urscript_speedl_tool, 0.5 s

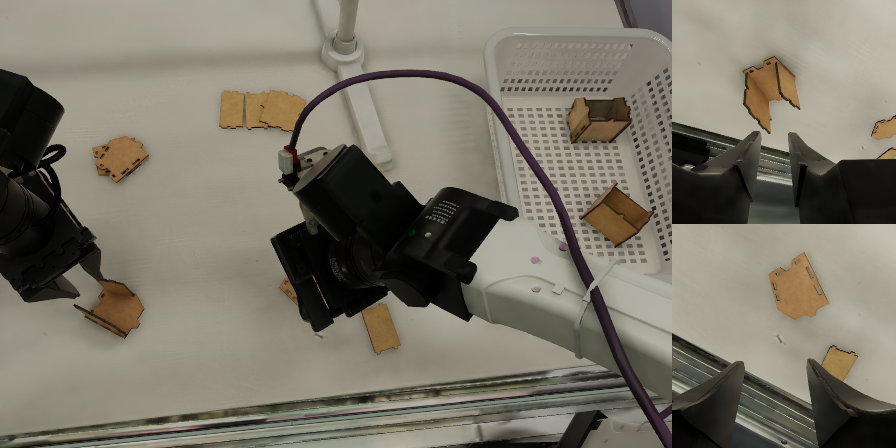R 43 634 167, -36 91 19, 81 21 54, 53. L -212 612 177, 2 99 11, 77 -8 63, 22. Camera 719, 8 93 37, 100 -9 0

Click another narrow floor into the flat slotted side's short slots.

speedl(in_tool([-0.017, 0.083, 0.011, -0.32, -0.33, 0.32]), a=5) # right
rq_move(98) # right
speedl(in_tool([-0.003, -0.005, -0.003, -0.16, 0.09, 0.71]), a=5) # left
rq_move(189) # left
